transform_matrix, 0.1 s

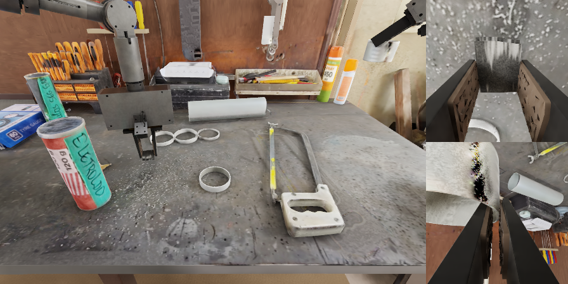R 654 -431 293, 56 43 -70, -62 79 -1, 4. L 513 165 46, 0 0 -100, -22 97 0, 29. Base. Head 0 32. Camera 76 -2 342, 85 0 -53, 0 -100 0
right matrix: -0.549 -0.617 0.564 0.654 -0.440 0.787 0.433 -0.431 -0.711 -0.010 -0.703 0.293; gripper: 0.004
left matrix: -0.974 -0.225 -0.004 0.513 -0.225 0.974 0.000 0.165 0.004 0.001 -1.000 0.046; gripper: 0.029
base: 0.000 0.000 0.000
head: 0.000 0.550

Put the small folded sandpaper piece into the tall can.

right matrix: -0.548 -0.617 0.565 0.654 -0.438 0.787 0.435 -0.431 -0.713 -0.009 -0.701 0.293; gripper: 0.000
left matrix: -0.972 -0.234 0.010 0.547 -0.234 0.972 0.000 0.187 -0.010 -0.002 -1.000 0.057; gripper: 0.018
head: 0.000 0.548
